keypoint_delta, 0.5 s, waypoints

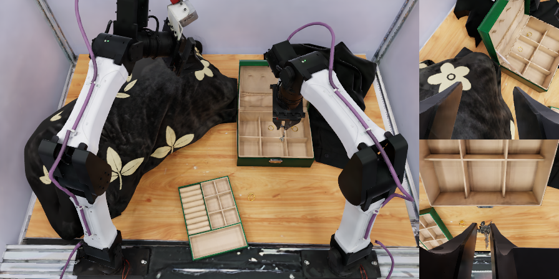R 176 775 481, 1 97 24, 100 0 -5, 18. L -55 622 592, 82 42 39, 44 -1 -90, 61. Camera 952, -3 87 49, 100 3 0

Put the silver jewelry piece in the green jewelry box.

R498506503518500501482500503 L500500500498501505502500497
